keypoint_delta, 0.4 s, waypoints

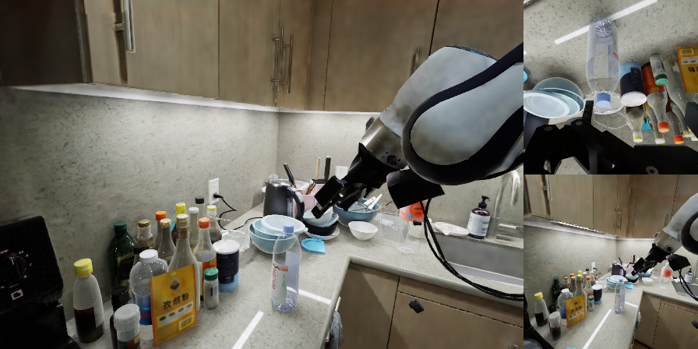R 152 190 512, -36 82 44, -80 -3 -60, 88. Camera 543, 1 22 98, 100 -4 0

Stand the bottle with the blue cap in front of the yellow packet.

R480548568487470529485475532
